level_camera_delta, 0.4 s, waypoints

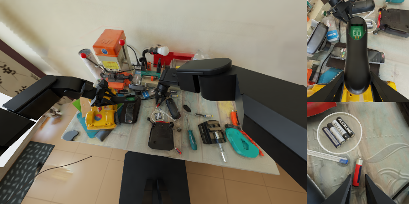R 42 580 317, -25 82 -52, -90 0 43, 22. L -201 435 256, 69 72 7, 10 0 -99, 41. Base. Camera 594, 1 87 49, 100 -1 0

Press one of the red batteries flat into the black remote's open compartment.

R499500500500500500495 L500500499500501500493 B500500500
